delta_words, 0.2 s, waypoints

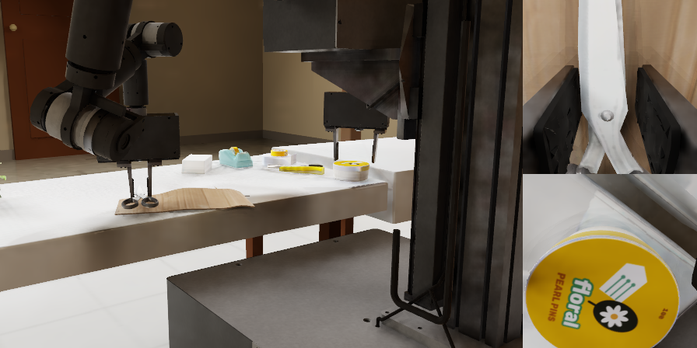R 234 213 1335, -1 100 0, 94 1 -35, 86. L -241 242 1045, -1 100 5, 97 0 23, 25. Camera 265, 0 19 98, 100 0 0

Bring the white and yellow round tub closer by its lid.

R down 8 tipaway 0 L right 0 tipaway 0 close 7
